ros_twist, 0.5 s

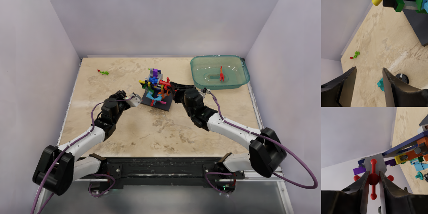R 361 -49 242, 94 24 -26, -29 9 -95, 18. L 353 208 162, 93 -25 -27, -37 -57 -74, 45. Camera -155 12 954, 48 0 -87, 0 -100 0

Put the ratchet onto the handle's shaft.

right_twist: {linear: {x: 0.000, y: 0.002, z: 0.000}, angular: {x: 0.00, y: 0.00, z: 0.00}}
right_gripper: {position: 0.000}
left_twist: {linear: {x: 0.006, y: 0.075, z: -0.060}, angular: {x: -0.49, y: 0.28, z: 0.40}}
left_gripper: {position: 0.043}
